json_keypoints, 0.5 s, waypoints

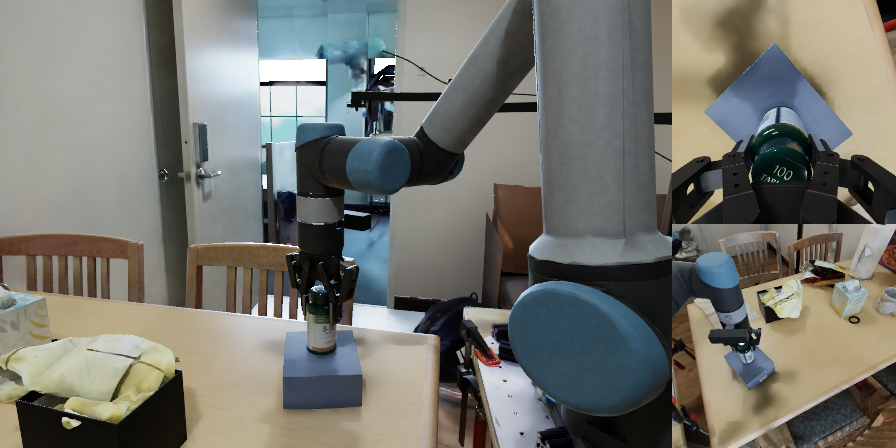R 408 -173 133, -1 0 -100, -89 45 1, 47. Camera 253 522 443, 18 -96 -22, -98 -19 1
{"arm": {"points": [409.1, -172.8, 253.0, 438.1, -187.8, 132.7, 378.3, -157.3, 133.2]}}

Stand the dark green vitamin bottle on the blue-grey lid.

{"arm": {"points": [409.0, -172.6, 249.0, 455.0, -196.4, 128.7, 361.5, -148.6, 129.3]}}
